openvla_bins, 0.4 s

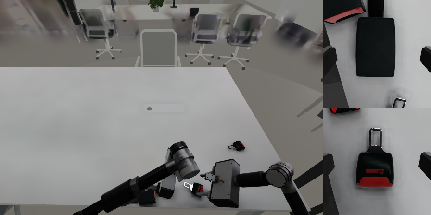R 168 325 650, -55 43 72, 38 -64 67, 71. L 13 325 656, -13 70 70, 18 -68 71, 71. Base. Camera 761, -1 -73 -68

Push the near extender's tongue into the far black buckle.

127 150 148 128 130 130 218 141 153 147 128 129 130 216 128 128 128
